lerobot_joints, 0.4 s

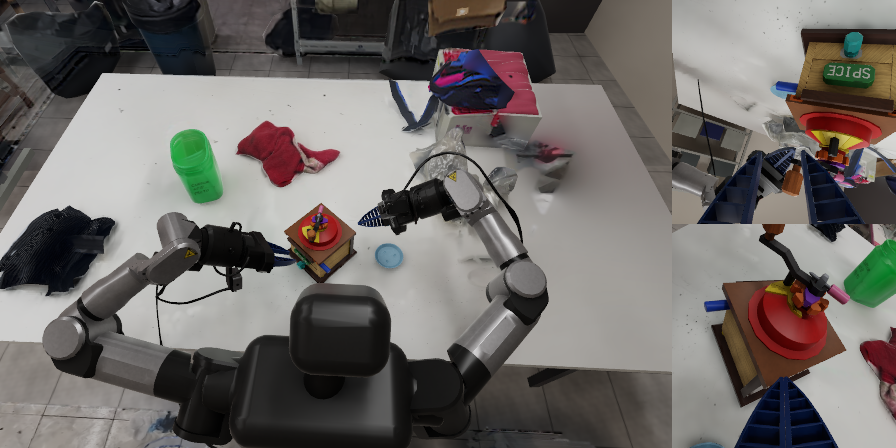R joints -87 -67 62 -70 37 -74 -11, 457 -77 177, -2 82 -57, 85 31 42, 0. L joints -36 94 1 -127 -54 -59 89, 322 113 214, 27 -71 -65, 78 55 -29, 33. Camera -130 -32 1051, 55 3 -83, 5 -100 0
{"right_j1.pos": -86.9, "right_j2.pos": -67.0, "right_j3.pos": 61.9, "right_j4.pos": -70.2, "right_j5.pos": 36.8, "right_j6.pos": -74.1, "right_j7.pos": -11.2, "right_grip.pos": 0, "left_j1.pos": -35.6, "left_j2.pos": 93.8, "left_j3.pos": 0.9, "left_j4.pos": -127.4, "left_j5.pos": -53.8, "left_j6.pos": -59.3, "left_j7.pos": 89.3, "left_grip.pos": 32}

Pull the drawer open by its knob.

{"right_j1.pos": -86.9, "right_j2.pos": -67.2, "right_j3.pos": 62.3, "right_j4.pos": -70.5, "right_j5.pos": 36.3, "right_j6.pos": -73.7, "right_j7.pos": -11.5, "right_grip.pos": 0, "left_j1.pos": -30.5, "left_j2.pos": 90.8, "left_j3.pos": 0.9, "left_j4.pos": -126.3, "left_j5.pos": -54.2, "left_j6.pos": -60.1, "left_j7.pos": 90.2, "left_grip.pos": 33}
